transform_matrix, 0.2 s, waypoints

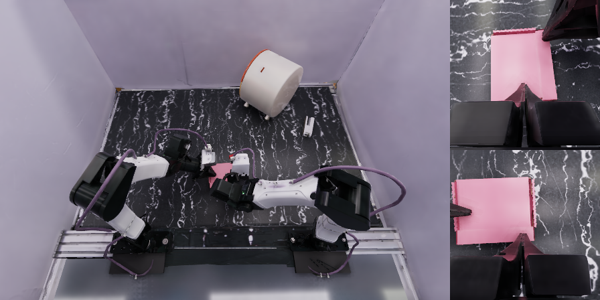R 208 -30 46, 78 1 -62, 4 -100 4, 0. L 244 62 45, 1 -88 -47, -100 -1 0, 0. Camera -127 16 856, 51 0 -86, -1 -100 0
right matrix: 0.619 0.036 0.784 0.208 0.051 -0.999 0.005 -0.030 0.783 0.037 -0.620 0.046; gripper: 0.000
left matrix: 0.010 -1.000 0.011 0.244 -0.471 -0.014 -0.882 0.062 0.882 0.004 -0.471 0.045; gripper: 0.000

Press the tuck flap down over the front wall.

right matrix: 0.619 0.042 0.784 0.207 0.042 -0.999 0.021 -0.029 0.784 0.020 -0.621 0.039
left matrix: 0.024 -1.000 0.003 0.242 -0.477 -0.014 -0.879 0.061 0.879 0.019 -0.477 0.044
